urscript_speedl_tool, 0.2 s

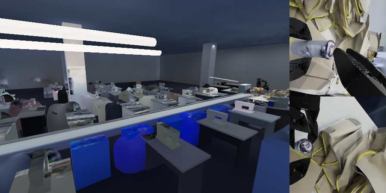R 6073 1110 6795, 58 76 -30, -45 -1 -89, 59. L 6074 1202 6792, -43 28 -86, -90 -2 44, 38. Camera 1355, 0 21 98, 100 0 0

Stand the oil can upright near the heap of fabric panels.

speedl(in_tool([0.007, -0.002, -0.005, 0.00, 0.01, -0.01]), a=5) # right
rq_move(89) # right
speedl(in_tool([0.000, 0.000, 0.000, 0.00, 0.00, 0.00]), a=5) # left
rq_move(255) # left
